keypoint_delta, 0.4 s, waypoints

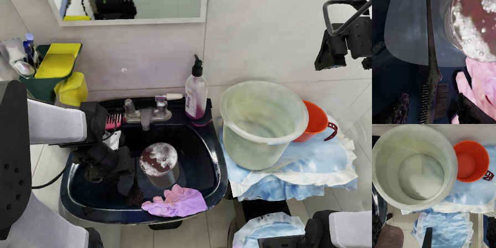R 302 258 350, -4 90 44, 100 2 5, 94. L -166 578 271, 23 97 8, 95 -25 18, 45. Camera 667, 1 79 62, 100 -1 0

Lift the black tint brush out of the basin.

L513551501489501513507497515
